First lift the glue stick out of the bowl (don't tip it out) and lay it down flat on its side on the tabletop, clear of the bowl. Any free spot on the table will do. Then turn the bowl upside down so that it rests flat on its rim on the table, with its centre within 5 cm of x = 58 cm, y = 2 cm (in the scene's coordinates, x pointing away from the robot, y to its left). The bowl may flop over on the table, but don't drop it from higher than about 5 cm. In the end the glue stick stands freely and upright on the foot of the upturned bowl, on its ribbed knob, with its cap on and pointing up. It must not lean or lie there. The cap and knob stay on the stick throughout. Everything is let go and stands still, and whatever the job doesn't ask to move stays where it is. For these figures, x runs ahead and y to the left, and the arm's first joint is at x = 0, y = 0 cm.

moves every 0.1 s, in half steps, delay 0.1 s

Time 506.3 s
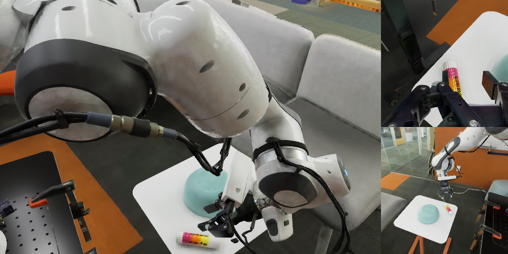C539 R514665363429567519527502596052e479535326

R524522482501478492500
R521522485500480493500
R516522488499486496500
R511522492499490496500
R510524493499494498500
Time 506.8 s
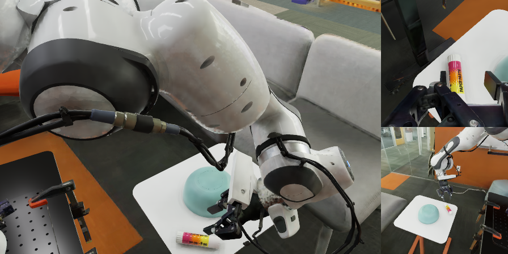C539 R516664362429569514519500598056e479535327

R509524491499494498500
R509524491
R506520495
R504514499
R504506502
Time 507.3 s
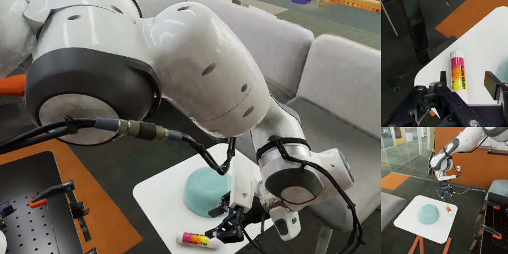C539 R517667360429570512517500599056e480537327

hold
hold
R500496500
R497496500
R497498500
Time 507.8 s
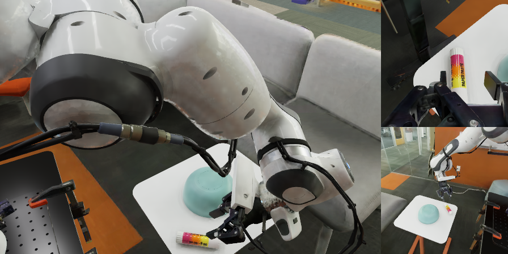C539 R517668361429570511516500599056e480539327

R497498500
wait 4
R486524501
R474548501
R471558504
R476568505
R482566506
R488560504
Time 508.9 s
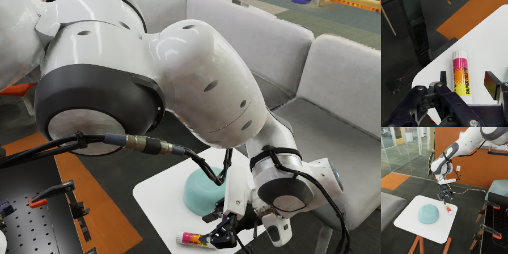C539 R512675361428568511516501599056e481541327

R495544504500500493500
R498538504500500493500
R501532504500500493500
R500532503
R500532503
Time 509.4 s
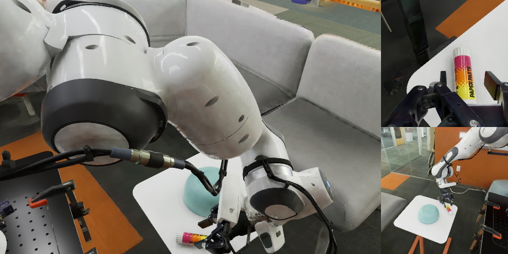C539 R510680361428569512516501599056e481545327

R498534501
R498534501
R498534501
R501528502
R504522502
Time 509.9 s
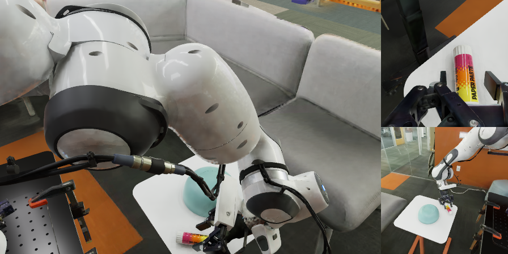C539 R509683362428569512516500599056e481546327

R506518501
R507516500
R504514499
R502510499
R500506500
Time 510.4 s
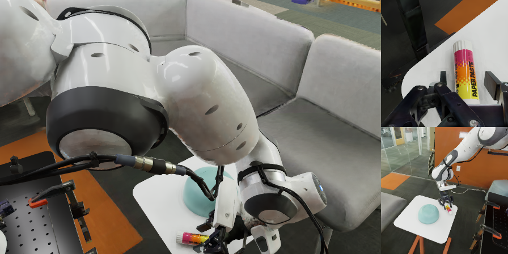C539 R510685362430570511516501599056e481547328

hold
hold
hold
hold
R500498500501500502460
R500498500501500502460
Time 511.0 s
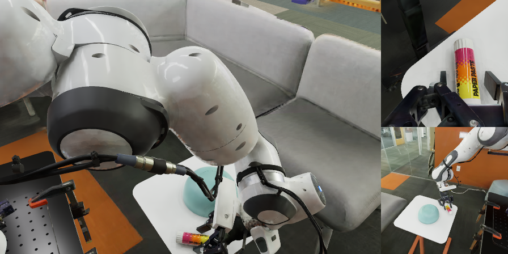C539 R510686362430571511516501599052e481547328

R500498500501500502460
R498498501501500502460
R498498501501500502467
R498498501500500500471
R498498501500500500471
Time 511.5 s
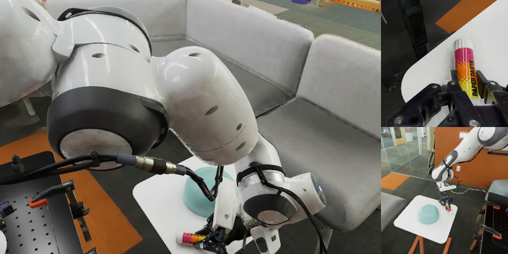C539 R510686361430571511516500599029e481545328

R498498501498500501471
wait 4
R500466500497502492490
R501436502494504482490
R502412499489506468490
R499394498484508457490
R490386497482508451490
R481386494481508450490
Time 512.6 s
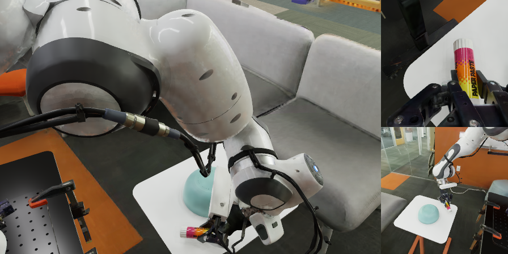C539 R514676363444582510518501598028e477530329

R476394490480508448490
R476402488480510448490
R481412494480510448490
R484420502480510448490
R491430514481508447490
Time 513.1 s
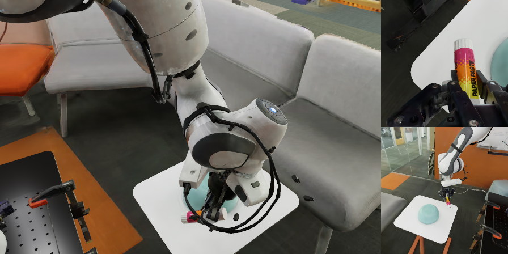C539 R513662365472596502524504597028e464507335

R493438525481508447490
R498448536484510447490
R501454546484510447490
R506464557487510448490
R508472566487508448490
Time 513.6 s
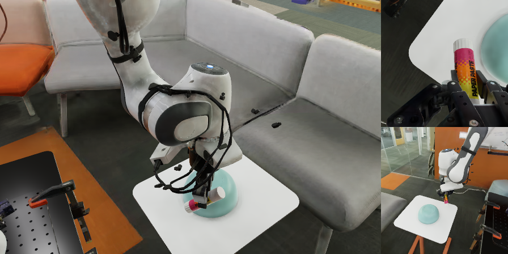C539 R515655371505599490530508595028e450498350

R511482573490508448490
R514490578490508448490
R520500582491508450490
R524508581490506448490
R529512578489506451490
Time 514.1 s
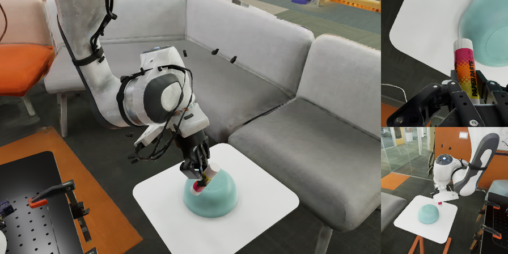C539 R515651385534592481537506593028e432502375

R536514570489504454490
R538514559491502460490
R538512549493502466490
R534510537495502472490
R531508529495502476490
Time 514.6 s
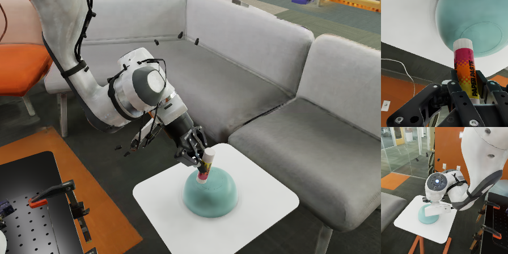C539 R518652397555579474540503592028e412517394

R525506524496502481490
R519506516498502487490
R515506514499504488490
R513504515497504490490
R512504516496504488490
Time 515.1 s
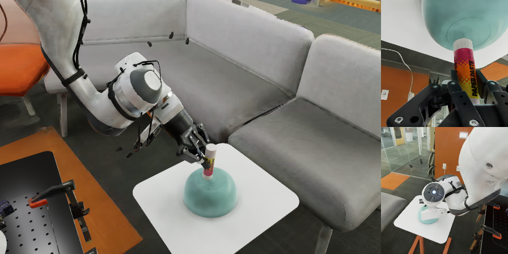C539 R520652400560575473540501592028e406524399

R510504517496504488490
R508506511497504490490
R506506505498504494490
R506506501
R506504498
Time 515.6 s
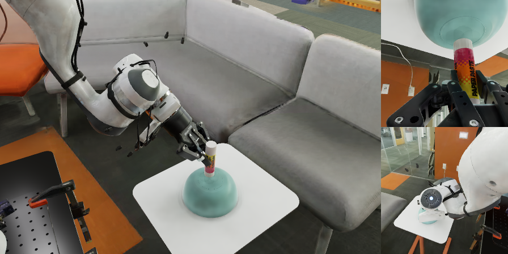C539 R521652402564571471541501591028e403527400

R506504498
R504504499
R503506500
R503506500
R501506502
